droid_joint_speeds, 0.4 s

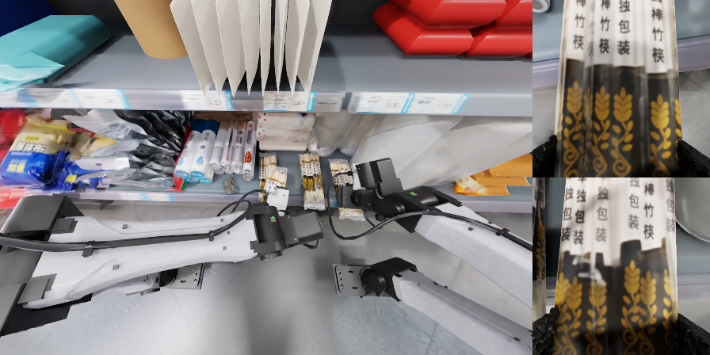R joints 16 64 34 -34 12 14, 250 -275 248, 46 -9 -88, -5 -100 7, 68. L joints -75 101 70 -49 -32 -63, 177 -3 265, 55 0 -84, -14 -99 -10, 68. Camera 36 5 740, 50 2 -87, 3 -100 0

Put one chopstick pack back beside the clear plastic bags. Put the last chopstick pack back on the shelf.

[-0.11, 0.32, -0.08, 0.42, -0.07, -0.09, 0.71, 0.18, 0.38, 0.47, -0.05, 0.01, 0.05, 0.71]
